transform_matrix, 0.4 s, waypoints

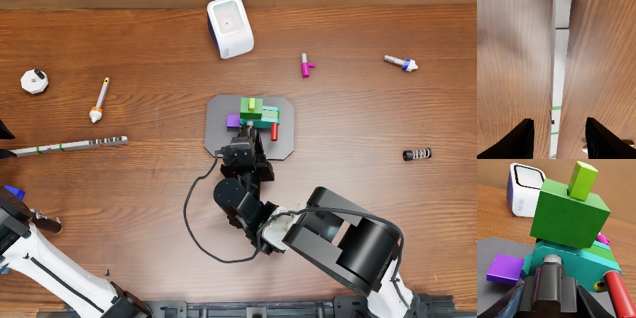R 365 12 73, 98 -11 -18, -5 -95 29, 36. L 359 533 75, 18 -23 -96, 98 15 15, 37. Camera 49 44 896, 31 -1 -95, -2 -100 0
right matrix: 0.205 -0.052 0.977 0.365 0.277 -0.955 -0.109 0.012 0.939 0.293 -0.181 0.073; gripper: 0.036
left matrix: -0.114 0.976 0.183 0.359 0.961 0.155 -0.230 0.533 -0.253 0.150 -0.956 0.075; gripper: 0.037

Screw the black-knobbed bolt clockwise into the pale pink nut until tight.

right matrix: 0.174 -0.082 0.981 0.368 -0.115 -0.991 -0.062 0.006 0.978 -0.102 -0.182 0.076; gripper: 0.020
left matrix: -0.113 0.977 0.183 0.359 0.961 0.154 -0.229 0.533 -0.252 0.150 -0.956 0.075; gripper: 0.036
